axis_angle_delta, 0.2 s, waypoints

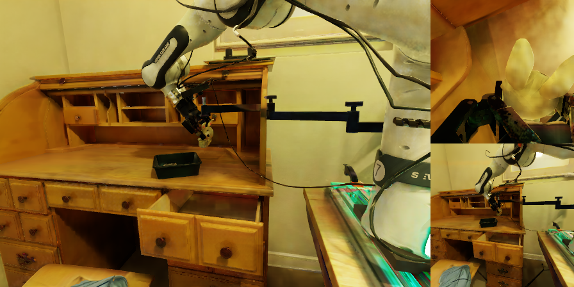R 488 -411 131, -59 -3 -80, 28 93 -24, 52. Camera 233 402 266, 26 -95 -20, -97 -26 -3

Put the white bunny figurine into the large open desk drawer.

position: 3.3 3.2 1.9; rotation: -0.41 -0.53 -0.74 8.2; gripper: 1.2
